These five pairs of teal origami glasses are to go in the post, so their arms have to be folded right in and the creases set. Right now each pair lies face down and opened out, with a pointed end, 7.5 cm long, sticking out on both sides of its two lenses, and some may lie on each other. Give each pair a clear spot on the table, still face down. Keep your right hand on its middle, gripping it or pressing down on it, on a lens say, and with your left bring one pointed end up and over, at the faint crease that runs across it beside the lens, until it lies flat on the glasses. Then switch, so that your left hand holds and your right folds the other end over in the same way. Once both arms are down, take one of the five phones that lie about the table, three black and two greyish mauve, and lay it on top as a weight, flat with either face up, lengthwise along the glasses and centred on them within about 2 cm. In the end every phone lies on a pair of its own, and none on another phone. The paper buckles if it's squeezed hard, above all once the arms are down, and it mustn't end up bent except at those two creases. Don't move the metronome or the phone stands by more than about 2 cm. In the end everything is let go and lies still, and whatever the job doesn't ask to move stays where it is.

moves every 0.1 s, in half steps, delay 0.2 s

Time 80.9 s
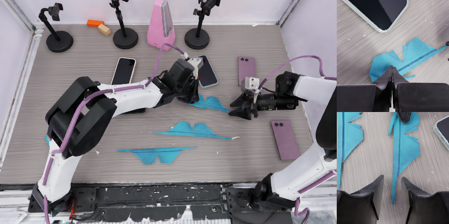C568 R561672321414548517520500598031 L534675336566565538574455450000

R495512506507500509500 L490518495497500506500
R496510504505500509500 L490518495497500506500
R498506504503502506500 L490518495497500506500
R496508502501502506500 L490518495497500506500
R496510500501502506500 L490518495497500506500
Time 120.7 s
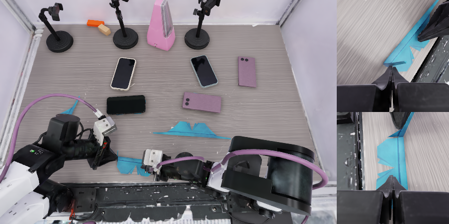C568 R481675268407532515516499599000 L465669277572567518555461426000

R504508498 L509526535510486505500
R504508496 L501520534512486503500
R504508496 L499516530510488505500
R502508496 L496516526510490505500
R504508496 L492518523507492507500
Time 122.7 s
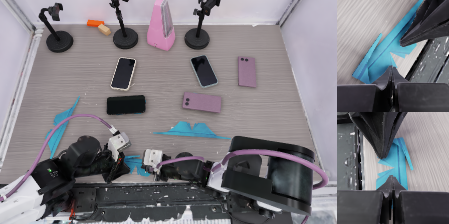C568 R481675268407532516516499599000 L473675268573565519554460426000

R461422510507498527500 L482512520503488510500
R457394512511498535500 L482514520503486510500
R473372511509496527514 L482514520503488510500
R487348515508496523512 L482514520505488511500
R481352514509494527511 L482514520505488511500
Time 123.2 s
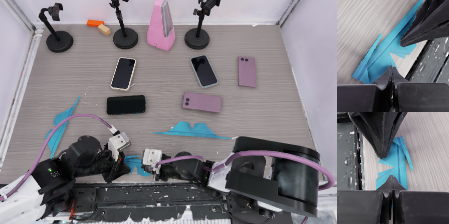C568 R482675268408536515516499599001 L473675268573565519554460426000

R473370513509494531500 L484512519505488511500
R495412510506490521520 L484510519505490511500
R519424512505490515520 L484510517505490509500
R530404519508488519514 L487510515503490508500
R529412515510486521500 L487510513503492508500
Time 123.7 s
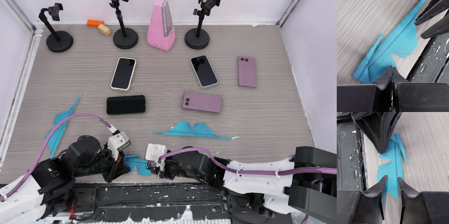C568 R489668269412545516519501598031 L473675269573565520556461427000

R522442506508484517500 L487510509503494508500
R512466501509482513500 L487510509503494508500
R502466500509482515500 L487510507501496508500
R487448507514484523500 L487510505501496508500
R471430509517486532500 L488510503501496508500
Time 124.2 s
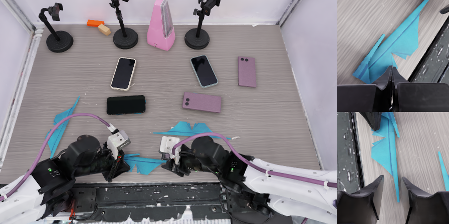C568 R502670271417554513518504598031 L473674270572565523557462427000

R459428512519486536500 L490510501499498508500
R452430514518486538500 L490510499499498508500
R450434515520488538500 L490510497499498506500
R448438517520490538500 L490512497499500506500
R444434521522490540500 L490512495497500506500
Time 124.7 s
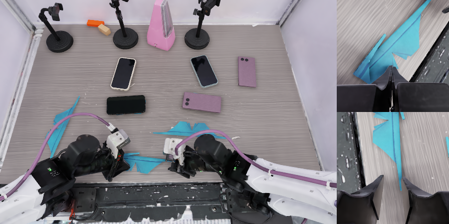C568 R506673270419557510516506598031 L472674271571566524559463428000

R439426524522490542500 L490512495497500506500
R437418524524490544500 L490512495497500506500
R439418524524490542500 L491512493497500506500
R442418523522490542500 L491512493497500506500
R444418523522490540500 L491512493497500506500
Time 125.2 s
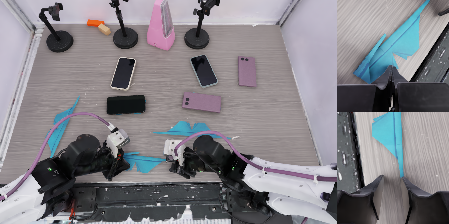C568 R506675269419558509516506598031 L472674271571566525559463428000

R444418523522490540500 L491512493497500506500
R444418523522492540500 L491510493497500506500
R446420523520492540500 L491512493497500506500
R448424523521494536500 L491510493497502506500
R454430524519496532500 L491512491497502506500
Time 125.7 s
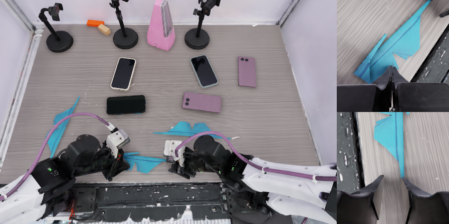C568 R504674269417555508513506599031 L472674271571566525559464428000

R460438522517498528500 L491512491497502506500
R466446521516500526500 L493512491495502506500
R470454519514502521500 L491512489495502506500
R476464516511502515500 L493512489495502506500
R485476513507502511500 L491512489495502506500
